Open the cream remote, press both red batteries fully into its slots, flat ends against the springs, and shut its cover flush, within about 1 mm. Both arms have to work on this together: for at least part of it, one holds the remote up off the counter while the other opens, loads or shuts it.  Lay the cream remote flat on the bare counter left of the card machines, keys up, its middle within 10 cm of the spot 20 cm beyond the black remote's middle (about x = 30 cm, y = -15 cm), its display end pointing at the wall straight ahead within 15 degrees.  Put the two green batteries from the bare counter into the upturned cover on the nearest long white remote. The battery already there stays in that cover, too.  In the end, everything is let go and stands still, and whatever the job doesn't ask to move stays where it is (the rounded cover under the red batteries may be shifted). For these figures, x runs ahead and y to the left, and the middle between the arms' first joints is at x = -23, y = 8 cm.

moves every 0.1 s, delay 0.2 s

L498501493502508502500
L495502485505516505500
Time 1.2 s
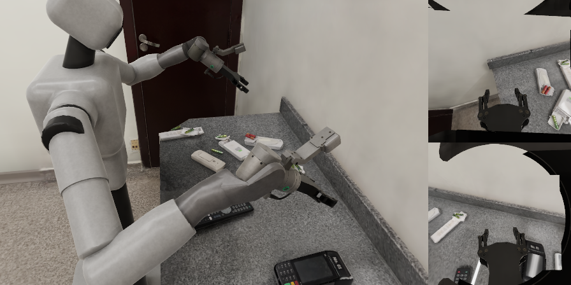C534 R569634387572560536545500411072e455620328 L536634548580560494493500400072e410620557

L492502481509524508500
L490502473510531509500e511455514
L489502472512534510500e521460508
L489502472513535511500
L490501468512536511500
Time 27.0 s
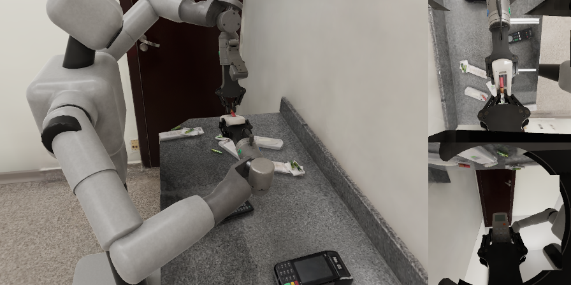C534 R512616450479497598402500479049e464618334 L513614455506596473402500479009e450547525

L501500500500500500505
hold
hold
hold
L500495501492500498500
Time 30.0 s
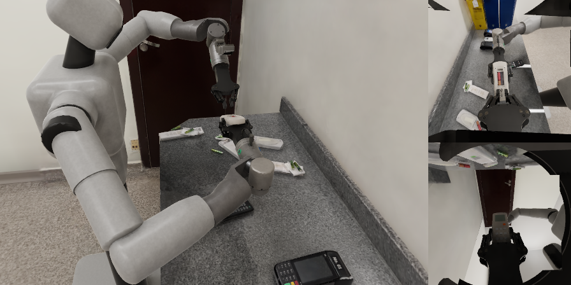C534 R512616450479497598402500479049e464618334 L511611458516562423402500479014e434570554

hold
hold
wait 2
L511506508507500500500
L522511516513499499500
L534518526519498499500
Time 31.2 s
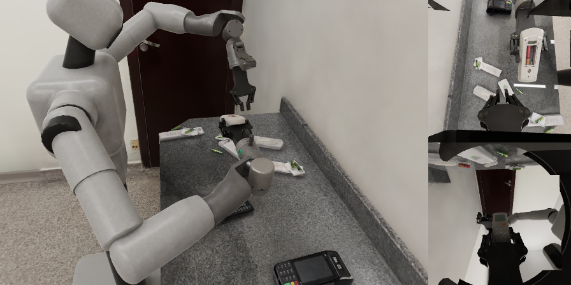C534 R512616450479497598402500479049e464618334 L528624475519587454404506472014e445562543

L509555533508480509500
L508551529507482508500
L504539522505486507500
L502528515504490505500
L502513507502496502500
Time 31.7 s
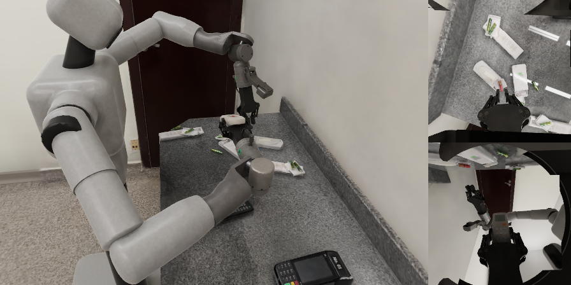C534 R512616450479497598402500479049e464618334 L535649492518595476418501443014e451570540

L499506501
L499502500
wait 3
L503508494500496500500
L506515488500493500500
L504516484499495501500
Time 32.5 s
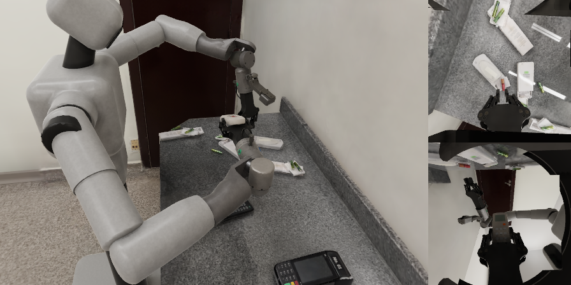C534 R512616450479497598402500479049e464618334 L535654495517596480422501438014e454573539

L504512488499496501500
L503509493e505499493
L501508496e503495495
L501507502
L501506501
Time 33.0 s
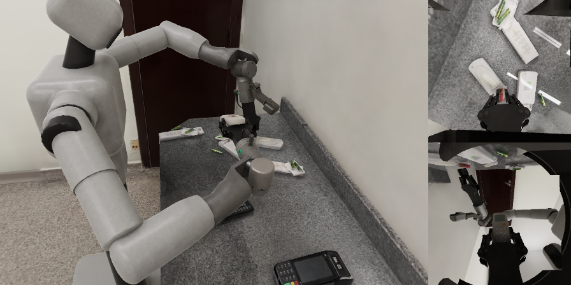C534 R512616450479497598402500479049e464618334 L537660490518596480427499432014e457577536

L501504499500500500491
L500502499500500500491
L500500499500500500495
hold
hold
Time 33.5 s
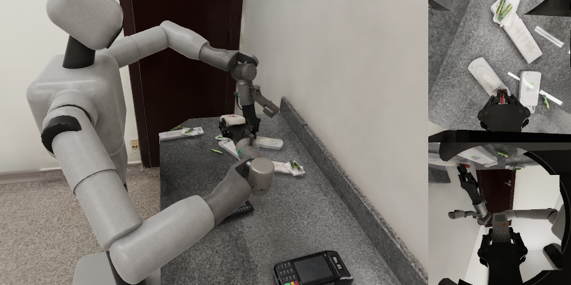C534 R512616450479497598402500479049e464618334 L538663490518596481426500432009e457576536

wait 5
L500489500
L499479500
L500462499499501498491
L497452498498502498491
L494444488492509495491e482468509
L491442478487516491491e477473515
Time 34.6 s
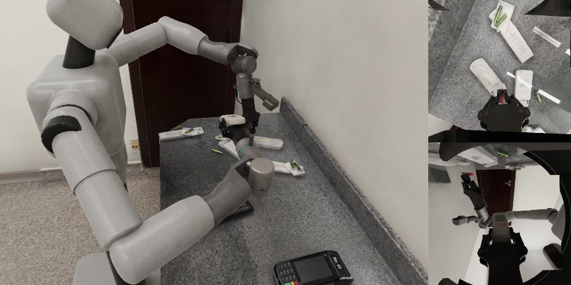C534 R512616450479497598402500479049e464618334 L536654489517596479426499433009e455572537

L486444474483520489491
L484446469480522489491
L482450464480521489491
L482453462481518490491
L477459457482514492491
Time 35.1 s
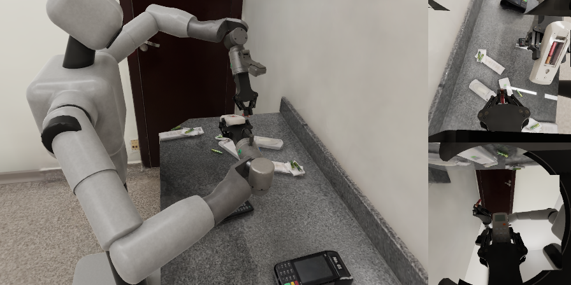C534 R512616450479497598402500479049e464618334 L530629477519585451410495458009e446564543

L476464454483510493491
L474473453485505495491e494516511
L475479455487501496491e496517509
L479486465490501498491
L484490476494501499491
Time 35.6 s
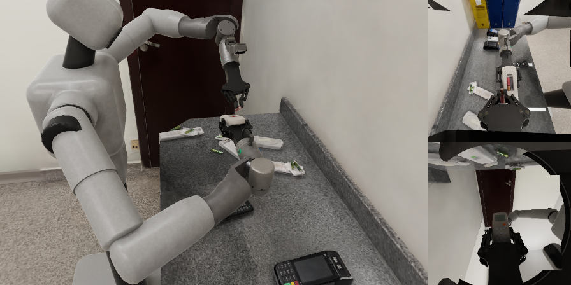C534 R512616450479497598402500479049e464618334 L518609452517561423402500478009e441568549

L494494489497500499491
L498498497
hold
L501499501
L501499501
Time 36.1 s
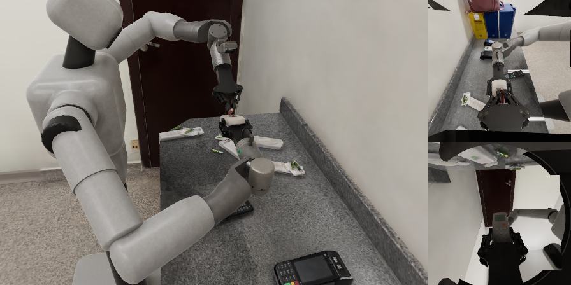C534 R512616450479497598402500479049e464618334 L513605444517555418402499479009e441571550

L501499501
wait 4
L501507500
L501514500
L499515501
L499511503
L499505503500500500514
L499503501500500501507
L500503501500500501505
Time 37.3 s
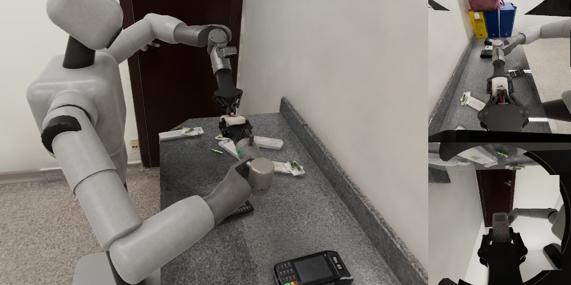C534 R512616450479497598402500479049e464618334 L513609444517554418402500479010e441572551

L500502500
hold
hold
L501495500493499499500
L502489500485500497500
L502488499484500497500
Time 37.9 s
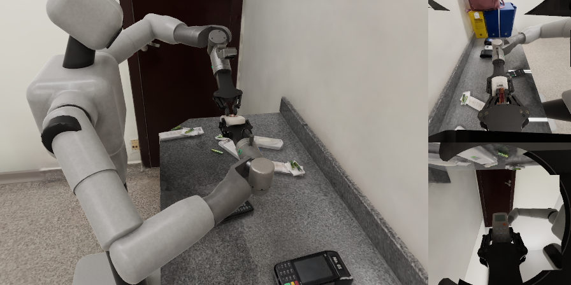C534 R512616450479497598402500479049e464618334 L513610444517554418402500479017e440573551

L501490496486500498500
L502493489492500499488
L503499484498500500488
L502504486500500499494
L501509493
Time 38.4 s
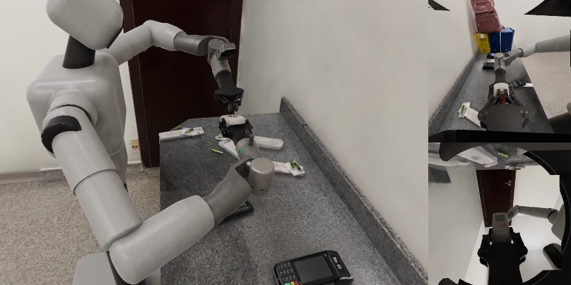C534 R512616450479497598402500479049e464618334 L515605441520534408402499479007e438579554

L499510501
L497509504e497509503
L498507506e496508504
L498506506
L498507507
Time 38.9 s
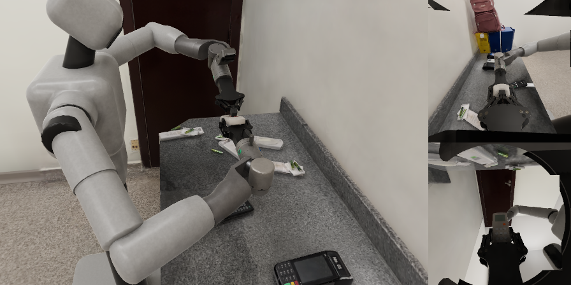C534 R512617450479497598402500479049e464618334 L515608440520533408402501479001e440581553

L498508507
L499503511509500503500
L499498515518500505500
R502497499 L498500532521499504529
L494502543519500503529
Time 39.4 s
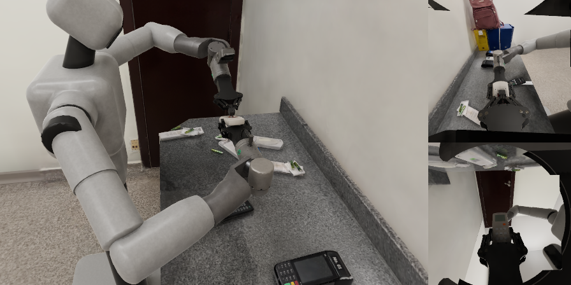C534 R512617450478498598402500478049e464618334 L514609442519537409402500480001e439581554

L495503540514499502520
L497502530510499501500
L498501515505500500500
L501499505e499503502
Le500505501
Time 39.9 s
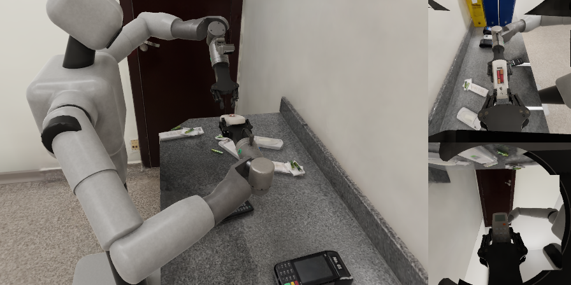C534 R512616450479497598402500479049e465618334 L511611459515563424402499480029e435572554

hold
hold
hold
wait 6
L502496489495500499476
L504492477489500498476
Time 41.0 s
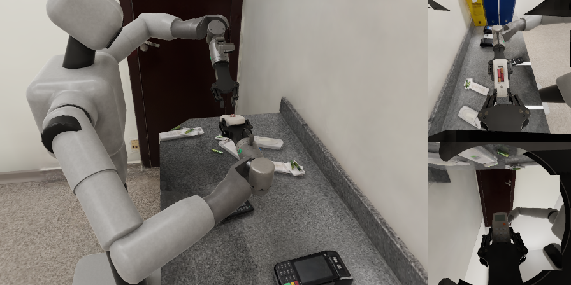C534 R512616450479497598402500479049e465618334 L511611460516564425402500479029e434572555

L504491467486500497485
L503491464485501497500
L502491464485501498500
L503491465485501498500
L501498475490501498500
